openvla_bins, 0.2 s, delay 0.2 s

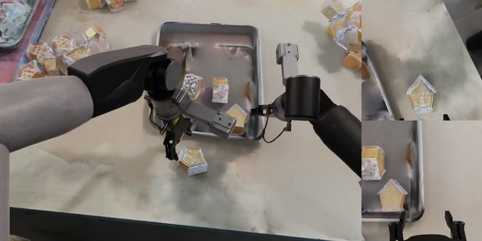R 234 -14 870, 5 12 99, 99 11 -6, 69. L 2 59 856, 18 57 80, -48 76 -44, 70. Camera 874, 0 -49 -87

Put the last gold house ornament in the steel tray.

128 128 128 128 128 128 255 127 131 137 128 128 127 255
